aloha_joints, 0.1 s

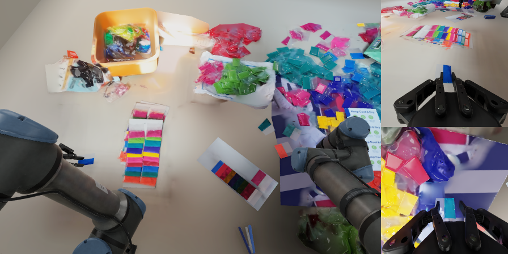R joints -81 -109 -117 -44 90 163, 528 -357 21, 0 0 -100, -42 91 0, 54. L joints -11 -109 -120 -84 63 154, 308 562 29, 32 -68 -66, -91 -42 0, 25. Camera 62 44 996, 46 11 -88, 23 -97 0
[-0.196, -1.900, -2.092, -1.468, 1.105, 2.681, 0.29, -1.409, -1.901, -2.035, -0.776, 1.567, 2.852, 0.62]

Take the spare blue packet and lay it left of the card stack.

[-0.196, -1.906, -2.094, -1.461, 1.105, 2.681, 0.00, -1.409, -1.901, -2.036, -0.772, 1.567, 2.852, 0.61]
